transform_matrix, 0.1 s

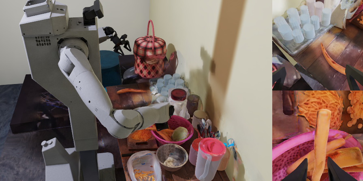R 456 -213 113, -13 37 -92, -3 93 38, 30. L 345 488 287, 57 -58 -58, -71 -71 1, 89. Camera 130 -1532 1316, 12 82 -56, 99 -14 0
right matrix: -0.991 -0.030 -0.130 0.456 -0.076 0.926 0.370 -0.213 0.109 0.376 -0.920 0.113; gripper: 0.030
left matrix: 0.414 -0.709 0.571 0.345 -0.406 -0.705 -0.581 0.488 0.815 0.009 -0.580 0.287; gripper: 0.089

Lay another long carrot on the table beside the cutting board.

right matrix: -0.990 -0.030 -0.137 0.453 -0.080 0.923 0.377 -0.205 0.115 0.384 -0.916 0.099; gripper: 0.031
left matrix: 0.415 -0.709 0.571 0.345 -0.406 -0.705 -0.581 0.488 0.814 0.009 -0.581 0.287
